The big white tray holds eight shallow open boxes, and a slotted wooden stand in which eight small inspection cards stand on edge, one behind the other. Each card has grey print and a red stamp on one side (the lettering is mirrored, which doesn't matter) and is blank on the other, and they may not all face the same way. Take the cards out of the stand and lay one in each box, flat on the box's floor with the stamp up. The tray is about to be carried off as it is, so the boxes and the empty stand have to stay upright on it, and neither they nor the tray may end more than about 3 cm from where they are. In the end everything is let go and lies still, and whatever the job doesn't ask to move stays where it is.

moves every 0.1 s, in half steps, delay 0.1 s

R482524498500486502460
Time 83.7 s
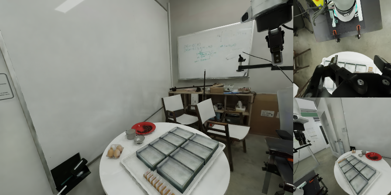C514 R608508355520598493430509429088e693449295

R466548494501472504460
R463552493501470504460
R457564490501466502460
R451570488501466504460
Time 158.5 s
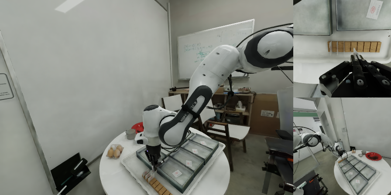C514 R498631380497600500564502423002e593497357

hold
R500498500500546502498
R500498500498592501498
R502500500496630499498
R505498497496646499498
R503494497497654497498
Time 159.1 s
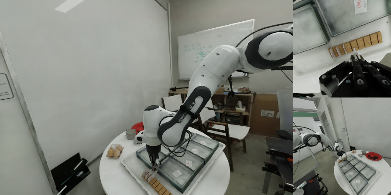C514 R497632380496600499525500403002e592497354

R503490497497658497498
R504486499497660497498
R506486501497660497498
R510486502496660499498
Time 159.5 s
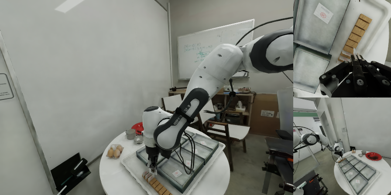C514 R497632380496600499448497415002e589497348

R510488500496662499498
R512488501494662499498
R515490499495662497498
R513492524498624510498
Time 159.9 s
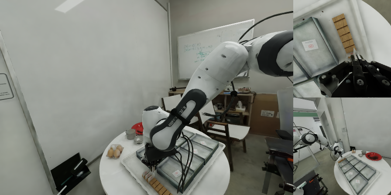C514 R496631380494600500402495479002e586497341

R512494546504586519498
R514498571507556524498
R520498589509542525498
R522498581506532520498
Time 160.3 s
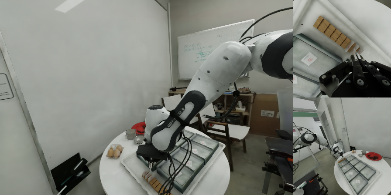C514 R493630387484599507404483521002e586497339

R519500585505530522498
R513502583505528524498
R510506572505526522498
R508512572505524524498
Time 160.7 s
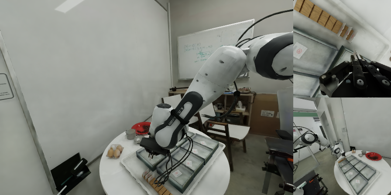C514 R494629402474595515410470531002e587498343

R503514575504526526498
R500516570503522523498
R495524575504522526498
R487530581504524528498
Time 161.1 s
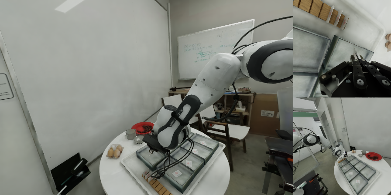C514 R494629413464590524418458538002e587502348

R484534574504522526498
R480546565506524528498
R476554556509526533498
R478556534506520526498
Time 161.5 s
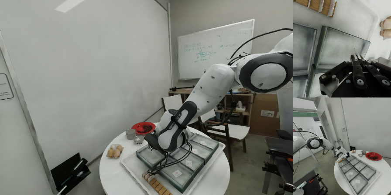C514 R493633424456584532428446544002e588511353

R483554519502514519498
R487540511497510512498
R489524510496508509498
R491512510494508507498
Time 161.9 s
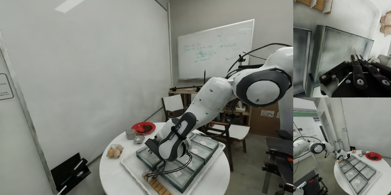C514 R491641426452580537434440544002e588522355

R494508509494508507498
R496506507495508505514
R499506504495506505512
R501506504495506503510
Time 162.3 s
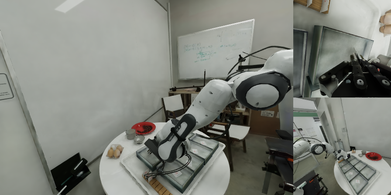C514 R490641427451579538435439545009e588524355

R501506502495506503500
R501506502495506503500
R501504502495506503500
R501504502495504503500
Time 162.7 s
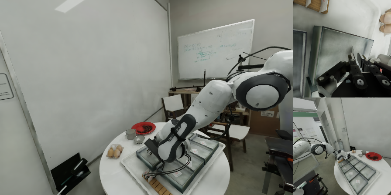C514 R490642427451579538436438546014e588525355

hold
hold
hold
hold
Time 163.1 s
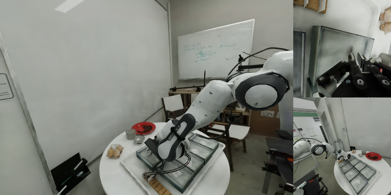C514 R491642428451579537438438549014e589525356

R511490486
R524480477
R532462458491502488507
R537446441481504475507
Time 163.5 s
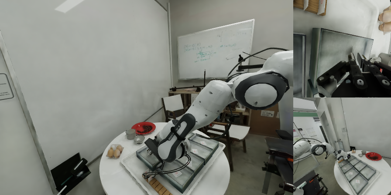C514 R491642427450578537439438550015e589524355

R530438417474508469505
R524436401473510467500
R526444399474512469500
R534464401476514470500
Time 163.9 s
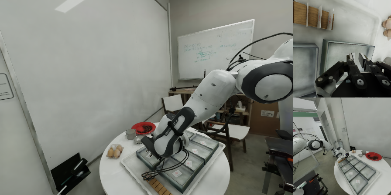C514 R489636416459587529434450556021e585514347

R538478408476516470500
R537486420478516470500
R531492421478516472500
R526496424478516472500
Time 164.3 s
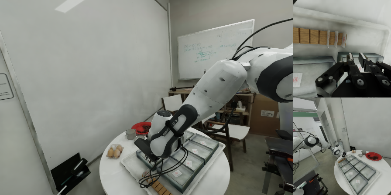C514 R489635400472594519432466565021e582508336

R521498429480514473500
R517494455487512478500
R515500473487510478500
R516510485487510476500
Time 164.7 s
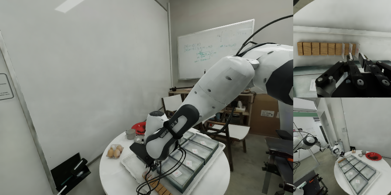C514 R489636388482598510432480571021e582507331

R516516493487510476500
R513520499491510479500
R511516507493508484500
R511516515499506487500
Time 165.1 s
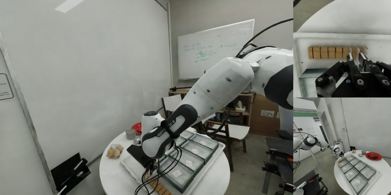C514 R490638383490599502434492574021e581510331

R512516519500504490500
R512516519502504492500
R512516519502504492500
R512516517502504492500
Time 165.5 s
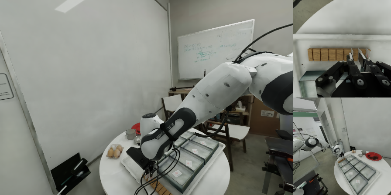C514 R490642383491600501434494575021e581513332

R512508517502502492500
R512502517502502492500
R512498517501502494500
R512494517501504494500
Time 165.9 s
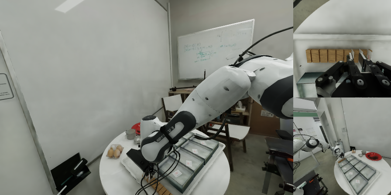C514 R490644383492600501434494575021e581515333

R512494517501504494500
R513494515501504494500
R511494513501502494500
R508494510
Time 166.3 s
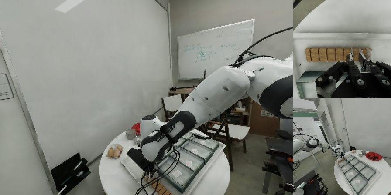C514 R490644384493600501435494576021e581516333

R505496505
R502496500
hold
hold
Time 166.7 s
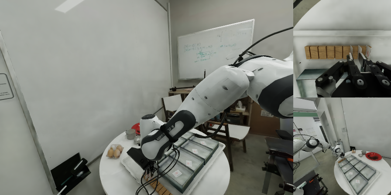C514 R491643385494600502435495576021e581516334

hold
R510510494500500498500
R519520490501500496500
R514530491
R508536494503498497500
R503534495
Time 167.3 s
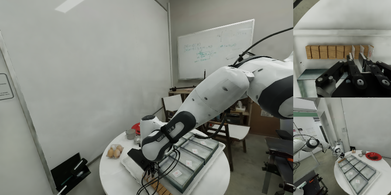C514 R492645385496600501435496576021e581516334

R499530498
R495522497
R494516499
R494510499
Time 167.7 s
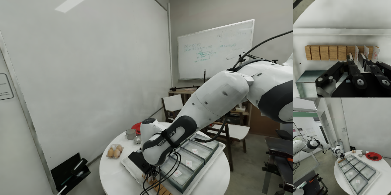C514 R494648384497600502435497576021e581519333

R494508501
R500508498500498500500
R505510495
R505510495500498498479
R505508497500498498479
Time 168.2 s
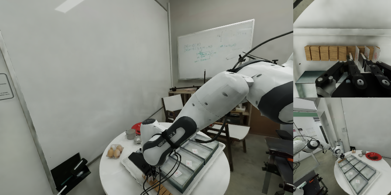C514 R494649384497600502435497576020e581519333

R503506497500498500483
R501504496500498500492
R501504496
R501504496
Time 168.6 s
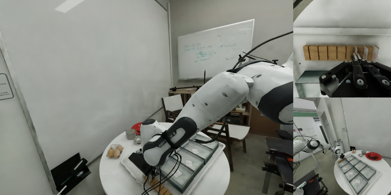C514 R494649384498600502434497575002e581519333

R501504496
R501504496
R501504496
R501504496
R501504496
R503490497
R505474497
R505454497
R506432499
R505406503
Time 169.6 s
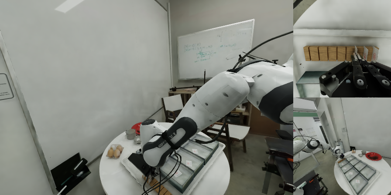C514 R493648383498600502434497575002e581518333

R504388507
R509396504498500500498
R516412502
R522440501
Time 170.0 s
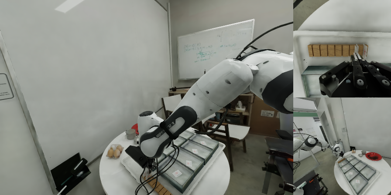C514 R490637384496600503434495575002e581511332

R525464500
R525478500
R522482501
R518482502
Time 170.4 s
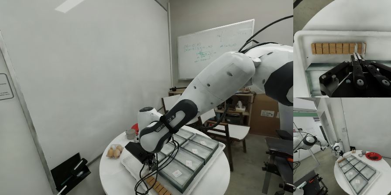C514 R491633384496600502434496575002e582507331

R516478504
R512478503
R510482500
R507490497
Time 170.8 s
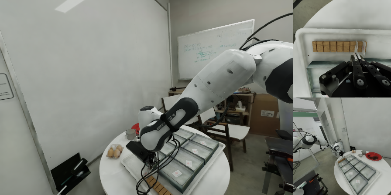C514 R493631384497600502434496575002e582505331

R505498497
hold
R498506500
R498504501
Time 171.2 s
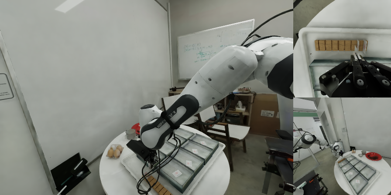C514 R494630384497600502434497575002e582503331

R495504503
R495504503
R495504503
R495504503
R495504503
R495504503
R495502503502454500498
R495502503504408499498
R494502501502372500498
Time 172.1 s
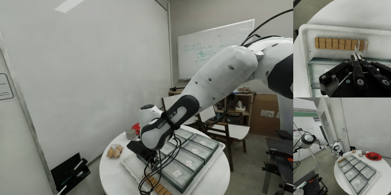C514 R494630384498600503425497566002e582503331

R490500500500358500498
R500494525501384496498
R511488548504414491498
R523486567507440487498
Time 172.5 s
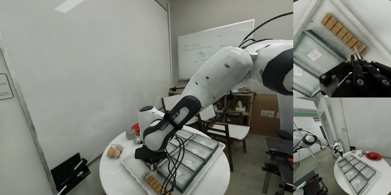C514 R496632386501600505400501508002e583503335

R532488571506454485498
R533490569506462485498
R536492574506466485498
R537494577506466485498
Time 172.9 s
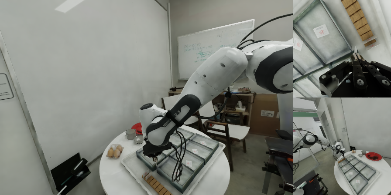C514 R501631397507599511402509483002e584503339

R536496574508468485498
R535498578508468485498
R536500581508468483498
R533504576508470485498
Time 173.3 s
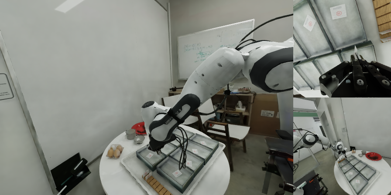C514 R508629409513598517407518468002e585503343

R533506578508468485498
R534506580508466483498
R531506579508468485498
R530508581510468486498
